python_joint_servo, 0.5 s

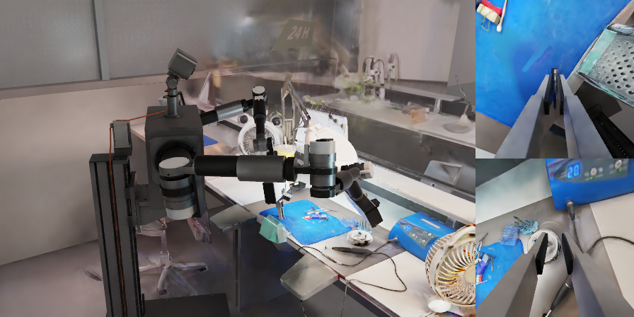R joints 6 64 -15 -80 79 44 54, 734 -183 106, 52 33 -79, 21 -94 -25, 16. L joints -14 84 22 -109 -86 61 -68, 468 45 37, 15 -12 -98, -58 -81 1, 7. Torso joints 492. Base. Camera 56 -1515 861, 14 93 -34, 99 -15 0
right.servo_j([0.103, 1.115, -0.263, -1.403, 1.387, 0.773, 0.939])
right.gripper.move(0.016)
left.servo_j([-0.237, 1.472, 0.382, -1.903, -1.503, 1.072, -1.194])
left.gripper.move(0.007)
torso.move(0.492)
base.move(0.000, 0.000, 0.000)

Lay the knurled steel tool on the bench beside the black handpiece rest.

left.servo_j([-0.217, 1.356, 0.336, -1.918, -1.562, 1.050, -0.779])
left.gripper.move(0.000)
